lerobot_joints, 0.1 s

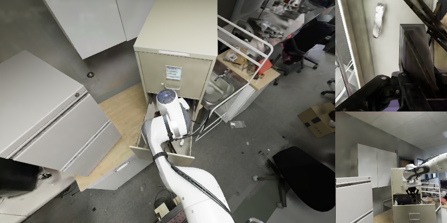R joints -18 1 -1 -99 -9 107 31, 557 -230 439, 6 -18 -98, 75 66 -7, 24. Camera 284 -8 1178, 42 -28 -86, -55 -83 0
{"j1.pos": -17.7, "j2.pos": 1.2, "j3.pos": -1.4, "j4.pos": -98.9, "j5.pos": -9.1, "j6.pos": 106.7, "j7.pos": 31.4, "grip.pos": 27}

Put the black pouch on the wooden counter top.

{"j1.pos": -16.5, "j2.pos": 3.9, "j3.pos": -0.2, "j4.pos": -86.5, "j5.pos": -4.8, "j6.pos": 97.9, "j7.pos": 27.9, "grip.pos": 0}
